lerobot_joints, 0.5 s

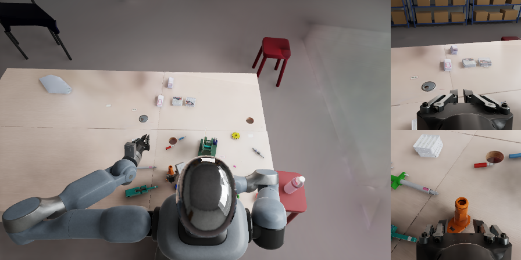R joints -18 73 -58 115 95 -19 74, 331 156 37, 46 38 -80, 47 -87 -15, 47. L joints -46 2 105 -133 -85 2 -34, 479 280 202, 86 -14 -49, -16 -99 -1, 12. Camera -116 27 1247, 52 0 -85, 2 -100 1
{"right_j1.pos": -18.3, "right_j2.pos": 72.9, "right_j3.pos": -57.9, "right_j4.pos": 114.7, "right_j5.pos": 95.3, "right_j6.pos": -19.3, "right_j7.pos": 74.4, "right_grip.pos": 46, "left_j1.pos": -45.6, "left_j2.pos": 1.8, "left_j3.pos": 104.6, "left_j4.pos": -132.7, "left_j5.pos": -84.7, "left_j6.pos": 2.4, "left_j7.pos": -33.6, "left_grip.pos": 11}

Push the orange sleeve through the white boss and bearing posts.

{"right_j1.pos": -18.3, "right_j2.pos": 73.6, "right_j3.pos": -58.1, "right_j4.pos": 111.8, "right_j5.pos": 94.7, "right_j6.pos": -19.3, "right_j7.pos": 72.3, "right_grip.pos": 44, "left_j1.pos": -45.6, "left_j2.pos": 1.8, "left_j3.pos": 104.6, "left_j4.pos": -132.7, "left_j5.pos": -84.7, "left_j6.pos": 2.4, "left_j7.pos": -33.6, "left_grip.pos": 11}
